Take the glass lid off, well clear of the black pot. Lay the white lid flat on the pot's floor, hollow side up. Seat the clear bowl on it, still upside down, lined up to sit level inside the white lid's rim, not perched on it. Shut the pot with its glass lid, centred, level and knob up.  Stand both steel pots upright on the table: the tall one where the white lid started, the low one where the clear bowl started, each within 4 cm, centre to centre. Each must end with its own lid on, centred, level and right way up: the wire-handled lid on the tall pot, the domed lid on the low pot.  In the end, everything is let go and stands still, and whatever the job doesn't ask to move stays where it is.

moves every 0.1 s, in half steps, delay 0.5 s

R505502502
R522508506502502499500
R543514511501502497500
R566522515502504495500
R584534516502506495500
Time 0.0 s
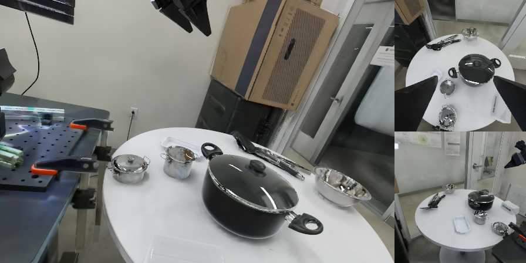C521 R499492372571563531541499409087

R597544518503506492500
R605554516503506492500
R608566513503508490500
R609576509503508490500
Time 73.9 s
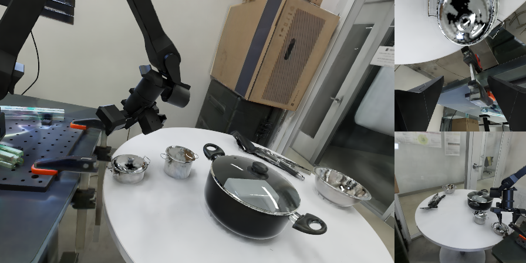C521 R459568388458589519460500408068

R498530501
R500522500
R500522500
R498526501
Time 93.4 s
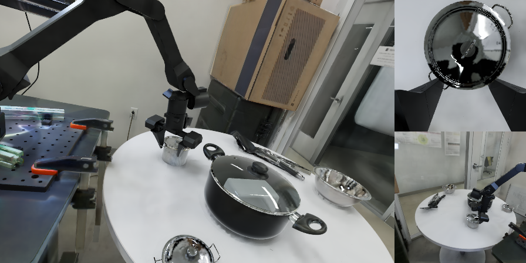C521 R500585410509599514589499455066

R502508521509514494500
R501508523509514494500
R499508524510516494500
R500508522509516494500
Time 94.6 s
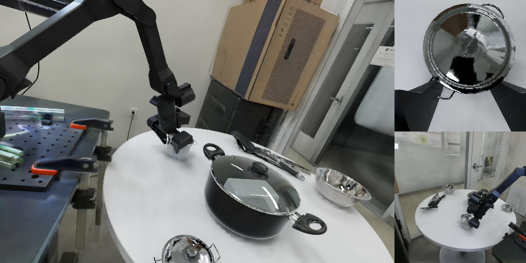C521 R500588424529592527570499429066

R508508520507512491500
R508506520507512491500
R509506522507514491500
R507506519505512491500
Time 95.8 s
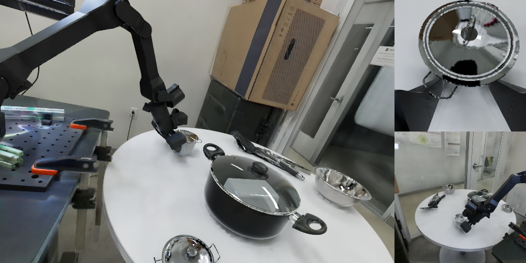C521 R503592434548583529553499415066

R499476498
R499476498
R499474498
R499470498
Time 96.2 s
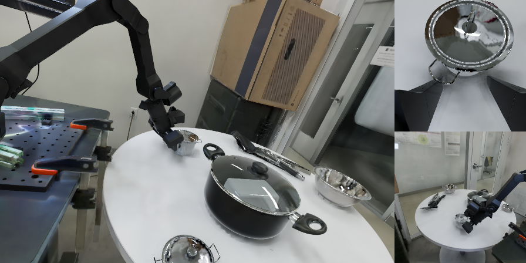C521 R500589433547583529553499415066

R499476498
R500474500500502500520
R499474498500502500520
R502470499500500500508
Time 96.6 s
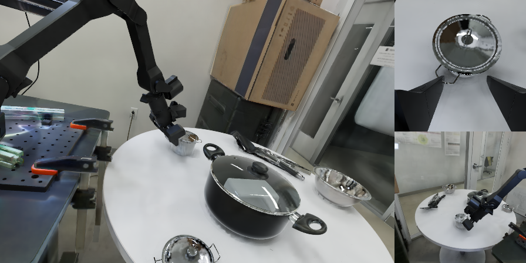C521 R500584433547583529553499415066

R500470500
R502478499
R500492500
hold
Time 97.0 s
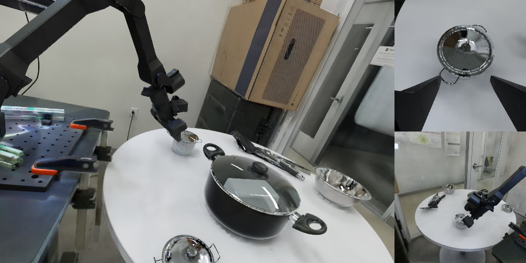C521 R500579432548583529553499415083

hold
hold
hold
R503494492
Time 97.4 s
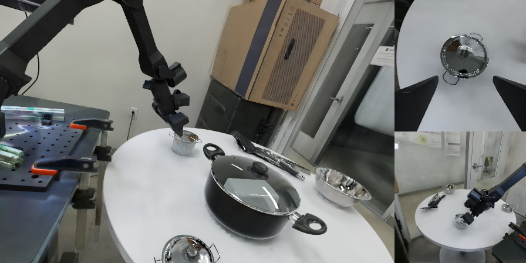C521 R500574433548583529552499415086

R513472478495498504500
R525444454490496508500
R529420433488494509500
R526406414489494511500
R518400405490494513500
R507400403491494514500
R494410410493492514500
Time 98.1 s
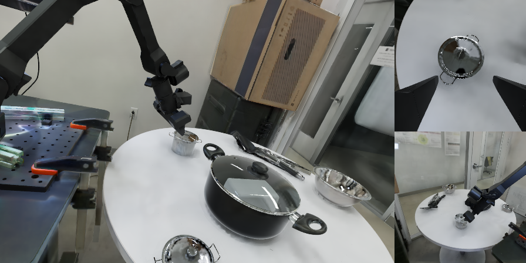C521 R502570429546585527553498415086

R488430427495494510500
R489458455498496507500
R495482483
R499496498
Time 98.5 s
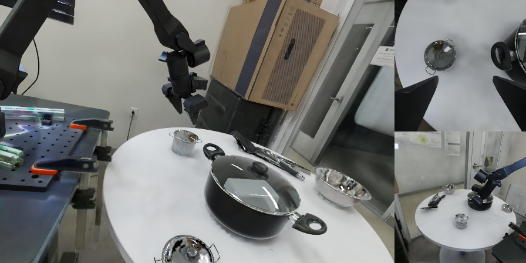C521 R507551413538590523557497418086

hold
hold
hold
hold
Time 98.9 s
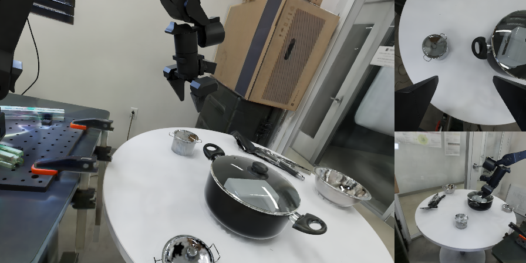C521 R506539401531593522559499420086

hold
hold
hold
hold
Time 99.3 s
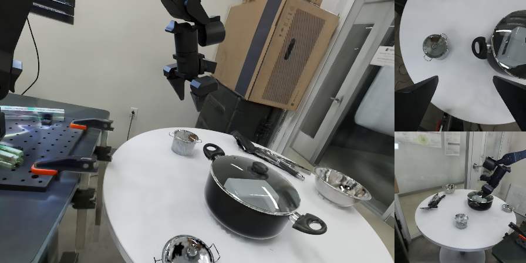C521 R506538401531593522560499420086

hold
hold
hold
hold
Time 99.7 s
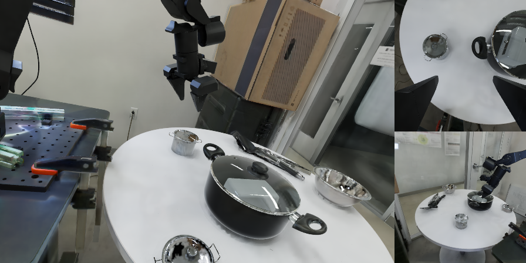C521 R506538401531593522560499420086

hold
hold
hold
hold
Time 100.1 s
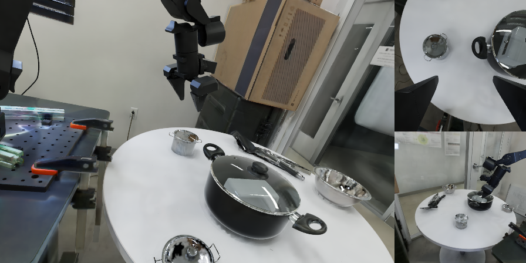C521 R506538401531593522560499420086

done
